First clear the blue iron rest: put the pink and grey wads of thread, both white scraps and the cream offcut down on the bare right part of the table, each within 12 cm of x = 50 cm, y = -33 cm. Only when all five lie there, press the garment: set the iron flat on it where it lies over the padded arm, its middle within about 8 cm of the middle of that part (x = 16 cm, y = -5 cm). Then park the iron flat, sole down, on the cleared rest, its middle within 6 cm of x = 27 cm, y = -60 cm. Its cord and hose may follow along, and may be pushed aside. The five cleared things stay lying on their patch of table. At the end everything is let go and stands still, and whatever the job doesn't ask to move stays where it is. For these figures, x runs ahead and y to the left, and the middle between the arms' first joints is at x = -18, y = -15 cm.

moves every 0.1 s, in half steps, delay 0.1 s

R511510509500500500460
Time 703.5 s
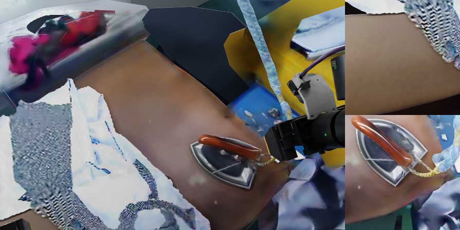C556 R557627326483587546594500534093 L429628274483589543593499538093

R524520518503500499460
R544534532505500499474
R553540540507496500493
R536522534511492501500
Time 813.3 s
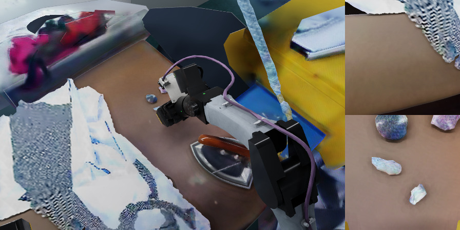C556 R498690385463579548578498563065 L429628274483589543593499538093

R538352473532480488500
R540360470531478486500
R546378464529478482500
R550394457526480478500
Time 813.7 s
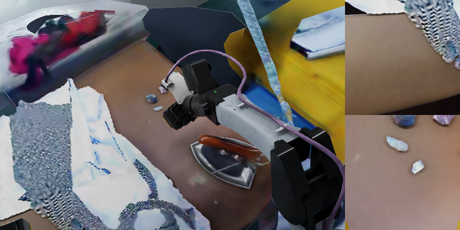C556 R503679377464580548571490570065 L429628274483589543593499538093

R539412476522486485500
R537416475523486483500
R540418470524484482500
R535426474522486485500
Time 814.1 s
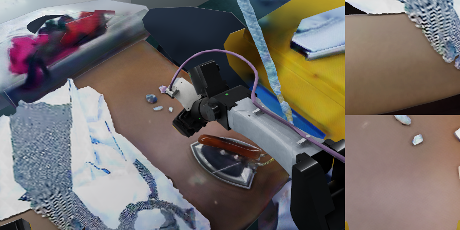C556 R509675368469583546563481576065 L429628274483589543593499538093

R539420472522486485500
R545420470523484483500
R542428475521488484500
R546430471521486484500
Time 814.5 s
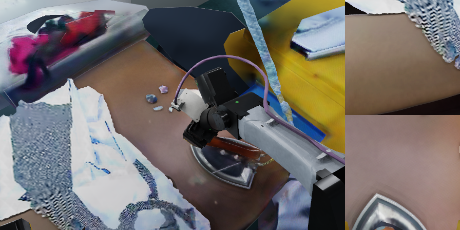C556 R516672359475586544554474580065 L429628274483589543593499538093

R550434469522484482500
R545442473519486483500
R549440475519486483500
R549442479521488484500
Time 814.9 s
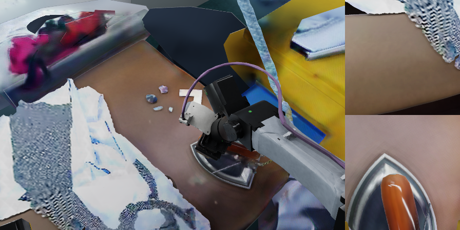C556 R523670350481588543544469584065 L429628274483589543593499538093

R551450476518488485500
R537448491518492492500
R532448500518494492500
R530452503517494494500
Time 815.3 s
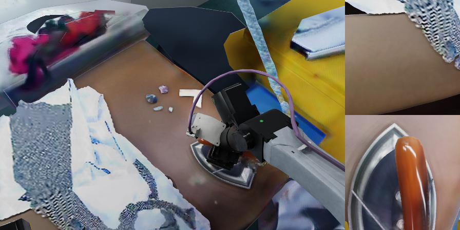C556 R529669343486590542535465587065 L429628274483589543593499538093

R532454500517496494500
R529452502518496497500
R527450506520498498500
R524452511519498499500
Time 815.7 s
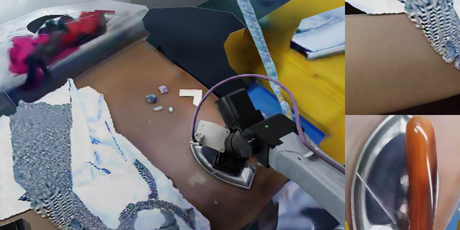C556 R532670340489590541530463588065 L429628274483589543593499538093

R524454511519500499500
R524454511517500498500
R523454513519500499500
R518452517518500501500
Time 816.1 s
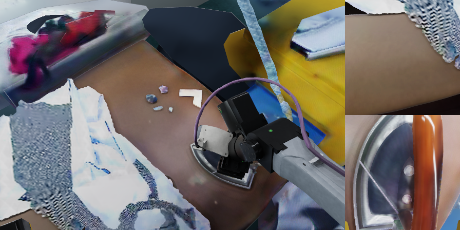C556 R533670338491591541527462589065 L429628274483589543593499538093

R514454520519502504500
R512454523518502505500
R511454525518504505500
R511452525518504505500
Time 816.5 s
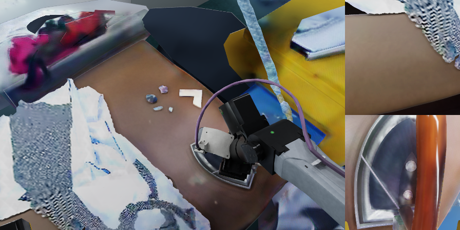C556 R534670337492591541525462589065 L429628274483589543593499538093

R511452525518504505500
R508456523518504505500
R501464522513502505500
R496476519511500504500
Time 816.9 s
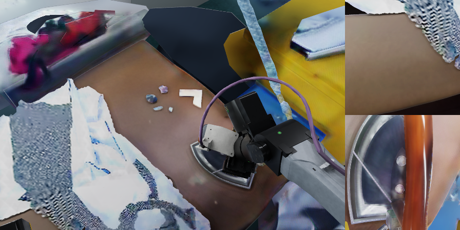C556 R536667338492589544527459587065 L429628274483589543593499538093

R494482519509500505500
R493486517507500504500
R493488512505500503500
R493492508
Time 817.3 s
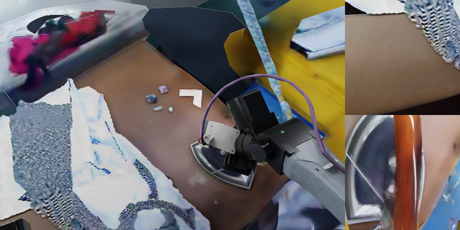C556 R536664339491588547527457586065 L429628274483589543593499538093

R496500502
hold
hold
hold
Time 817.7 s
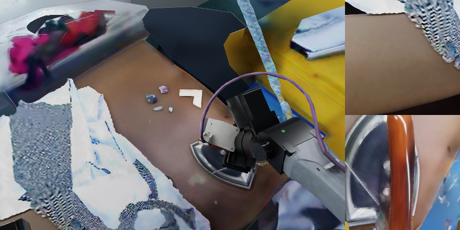C556 R536663340490587548528456585065 L429628274483589543593499538093

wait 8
R512528507500502500500
R526552515500504500500
R529576521
R529584521497504498500
R516568521
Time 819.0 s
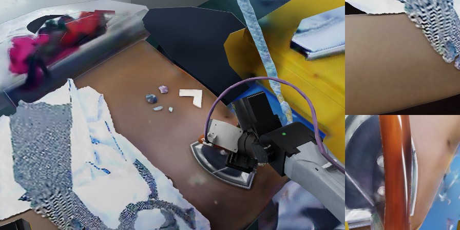C556 R540670343493587549530455584065 L429628274483589543593499538093

R505558519
R504550516
R504550514
R505550507495498501500
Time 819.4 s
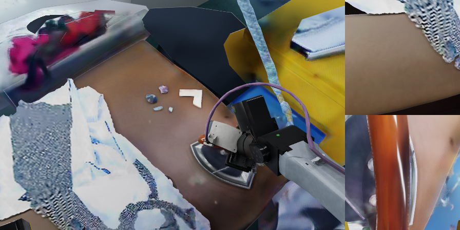C556 R540675346493586551531453583065 L429628274483589543593499538093

R502546504493498500500
R502544501493498500500
R502540497492498502500
R503540495492498502500
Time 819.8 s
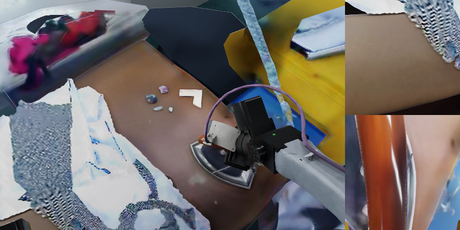C556 R540678349493586551531453583065 L429628274483589543593499538093

R503542495492498502500
R501544494492498502500
R502542492490498501500
R502536488490498501500
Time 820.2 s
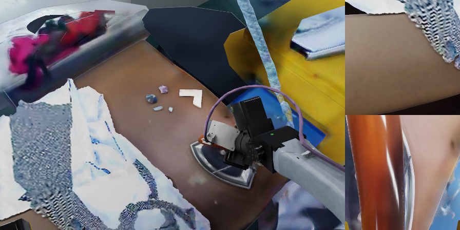C556 R540680350493585552531452582065 L429628274483589543593499538093

R502532488492498502500
R502528488492498502500
R503530486492498502500
R503530486490498501500
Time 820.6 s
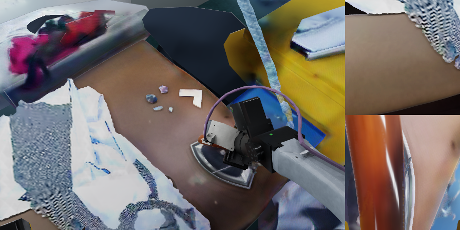C556 R540681350493585552531452582065 L429628274483589543593499538093

R503526486492498502500
R500516491495498501500
R499508495
hold
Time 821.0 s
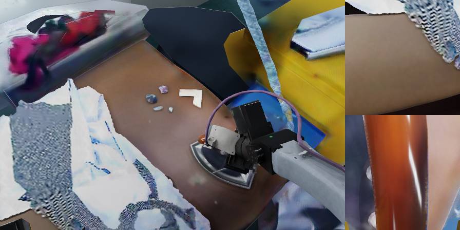C556 R541684349492587549531456584065 L429628274483589543593499538093

hold
hold
hold
R500500500500500500460
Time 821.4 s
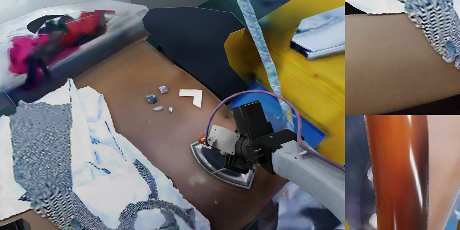C556 R541684349492587549531456584065 L429628274483589543593499538093

R500500500500500500460
R500500500500500500460
R502498501501502498472
R502498501500502500472
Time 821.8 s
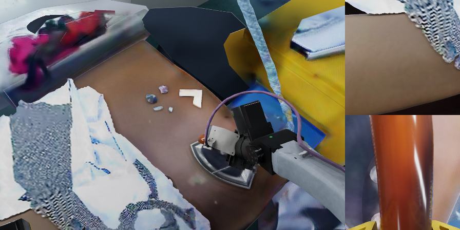C556 R541684348492587548530456585028 L429628274483589543593499538093

R502498501500502500472
R493468524514502503490
R488438546527504509490
R484416560537504512490
R480396571545504514490
R480396571545504514490
R480396571545504514490
R480394567543504513490
R482392564541504512490
R485394554533504510490
R488396546527502509490
R489388535524502507490
R490382529519502506490
R489362528519500506490
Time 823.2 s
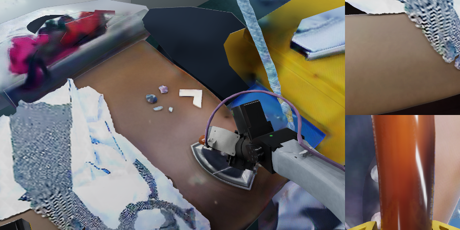C556 R541684347492589546529458586028 L429628274483589543593499538093

R487346527519498506490
R484350537527498509490
R480358551537500512490
R477364565545500514490
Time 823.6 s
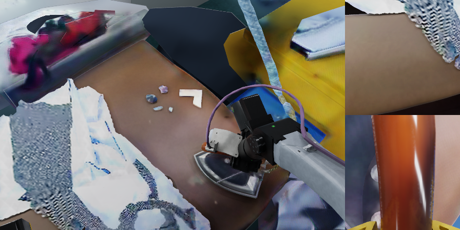C556 R542682342496594534527468591028 L429628274483589543593499538093

R474364570548500513490
R474362570548500513490
R474362570549500514490
R475368571549500514490
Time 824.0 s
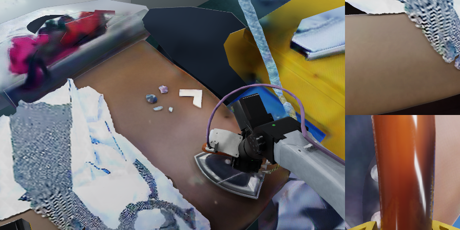C556 R543681341496594533527469591028 L429628274483589543593499538093

R474354561545496514490
R476366553540496514490
R477360535533494512490
R474364513525490509490
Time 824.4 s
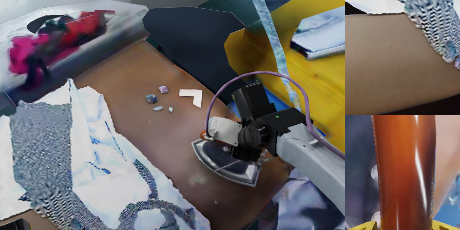C556 R540671347493590542527461588028 L429628274483589543593499538093

R471368495518486505490
R455372481513480505490
R444374473513476505490
R427376467515470506490
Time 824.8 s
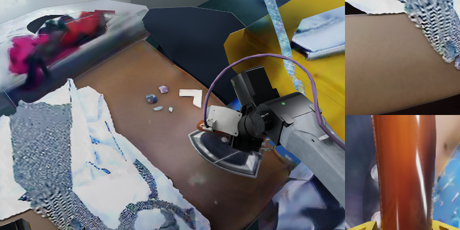C556 R537660346492591541522462590028 L429628274483589543593499538093

R412380464516468509490
R406396463515468511490
R406414463513472510490
R417432469511476509490
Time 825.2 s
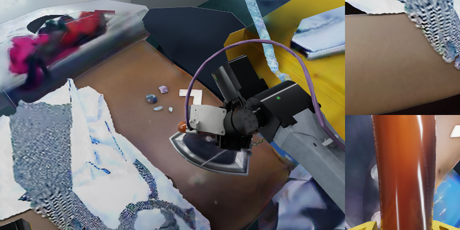C556 R525648339485590540508460592028 L429628274483589543593499538093

R417448471509480508490
R415460475509482508490
R417468485509486508490
R411472486508488509490
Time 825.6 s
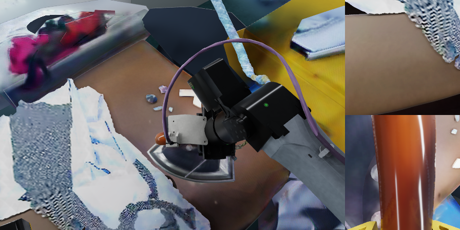C556 R513642331478590537495461592028 L429628274483589543593499538093

R410472488510490510490
R412470489512492511490
R408470487513492510490
R407472486513492510490
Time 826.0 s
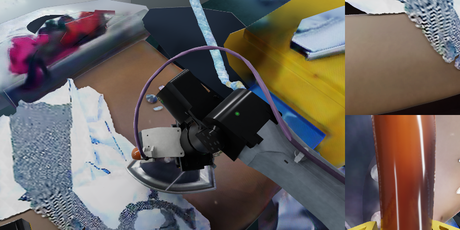C556 R501643324475591533485463592028 L429628274483589543593499538093

R407474486513494510490
R408480484512494511490
R406482483512494511490
R406484483512496511490
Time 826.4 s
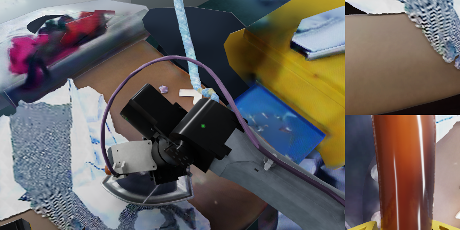C556 R488643318472591530477463590028 L429628274483589543593499538093

R425480494514500512490
R426482492514500512490
R422486492514500512490
R409488490515498513490
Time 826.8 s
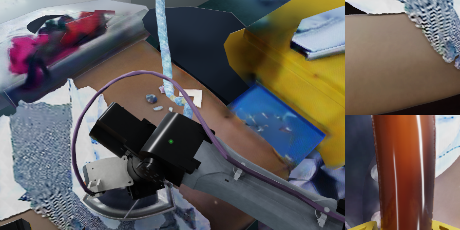C556 R477647312471592528471464589028 L429628274483589543593499538093

R421484494513500514490
R426502492512500516490
R432510498513500517490
R440510505513502517490
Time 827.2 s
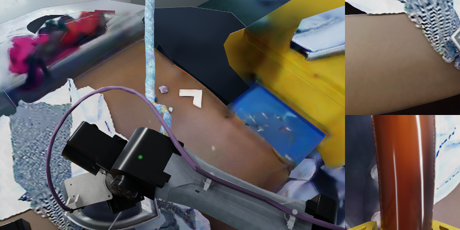C556 R469650308471592527467464587028 L429628274483589543593499538093

R449516512513504517490
R459526516511506513490
R469526517512506511490
R474520517512506511490
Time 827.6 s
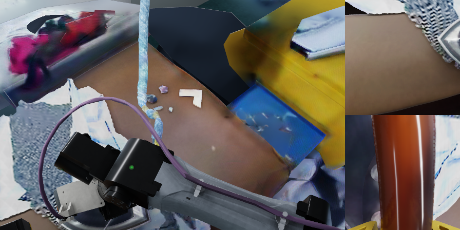C556 R465654306468591527466463586028 L429628274483589543593499538093

R473514519511506513490
R473516519508506514490
R472522516507506516490
R472528516506506513490
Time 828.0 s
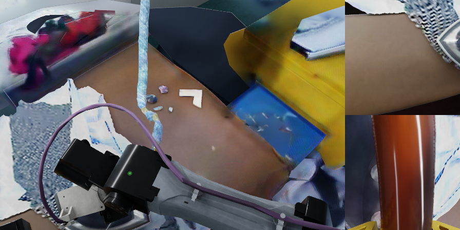C556 R465655306469591529465461585028 L429628274483589543593499538093

R469528517506506513490
R469532517505506512490
R471538518505506512490
R472542516502506508490
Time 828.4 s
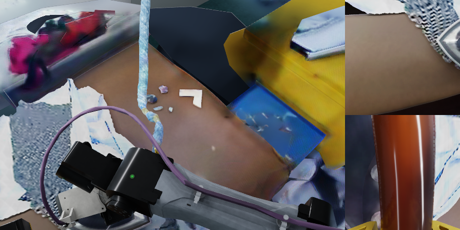C556 R465656306468590530466460585028 L429628274483589543593499538093

R475546516501506505490
R478550515500506504490
R478550515500506504490
R478550515500506504490
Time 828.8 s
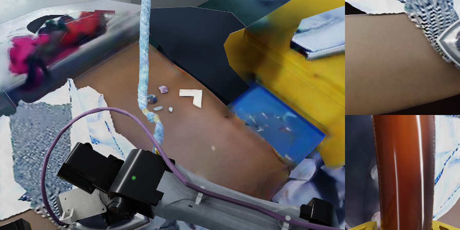C556 R465656305467590530466459585028 L429628274483589543593499538092

R478550515499506502490
R478548515499506502490
R478548515499506502490
R478548515499506502490
R478548515499506502490
R478548515499506502490
R503556499495502493490
R527564481490500481490
R541568473487500474490
R551582467484500468490
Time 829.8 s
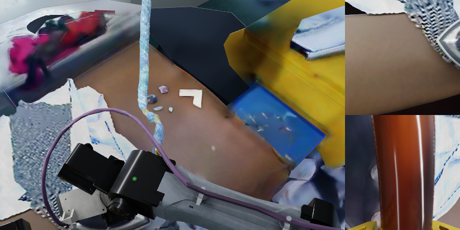C556 R465656305467589531466458584028 L429628274483589543593499538092

R562594464481500461490
R563594467481500461490
R563594467481500461490
R563592467478500462490
